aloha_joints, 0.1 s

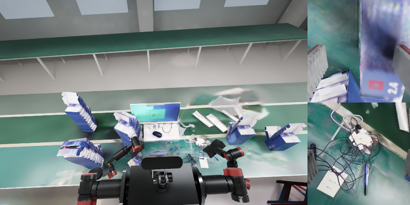R joints 112 -58 -74 -139 41 124 -19, 316 -411 325, 59 -1 -81, 46 -81 35, 70. L joints -109 -90 149 -108 -22 120 71, 308 191 166, -7 2 -100, -65 75 6, 54. Camera -94 25 1356, 66 0 -75, -3 -100 -3
[-1.908, -1.576, 2.605, -1.878, -0.376, 2.087, 1.244, 0.76, 1.947, -1.017, -1.290, -2.430, 0.716, 2.170, -0.330, 1.00]

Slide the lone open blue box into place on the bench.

[-1.883, -1.585, 2.597, -1.867, -0.343, 2.077, 1.265, 0.56, 1.947, -1.017, -1.290, -2.430, 0.716, 2.170, -0.330, 1.00]
